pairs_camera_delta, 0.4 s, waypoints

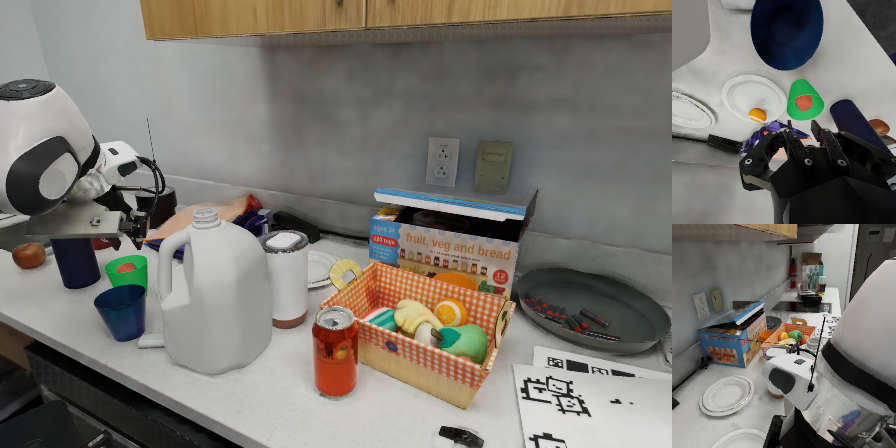R -410 38 771, -4 62 79, -100 1 -6, 39. Camera 448, -1 -93 -38

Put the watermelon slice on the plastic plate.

position x=+136 y=-95 z=-96 rotation rx=-12.1 ry=+7.1 rz=+5.7 grip=+1
